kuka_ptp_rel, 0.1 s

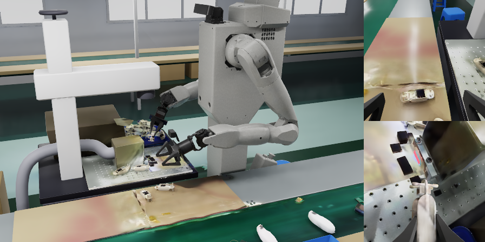R joints 25 -40 13 129 17 -31 35, 370 -152 99, 53 47 -70, 84 -40 36, 20. L joints -32 4 2 -126 4 25 0, 443 232 136, 93 -2 -36, -3 -100 -1, 89. Camera 898 1690 870, -33 -88 -34, -94 35 0

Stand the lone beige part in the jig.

R: PTP_REL {A1 -2.68, A2 -0.56, A3 2.32, A4 -0.71, A5 0.60, A6 1.59, A7 1.96}
R: GRIP(15.4)
